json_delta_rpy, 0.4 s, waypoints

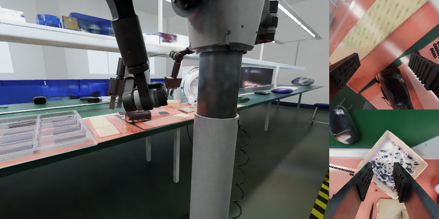R 545 -208 96, 35 0 -94, 0 -100 0, 32. L 421 268 80, 3 22 -98, 69 -71 -14, 80. Camera -361 573 237, 76 -61 -21, -63 -78 0

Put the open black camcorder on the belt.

{"right": {"position": {"x": 0.0, "y": 0.0, "z": -0.2}, "grip": 0.40}, "left": {"position": {"x": -30.4, "y": -51.9, "z": -1.2}, "rotation": {"roll": 0.0, "pitch": -4.8, "yaw": 10.0}}}
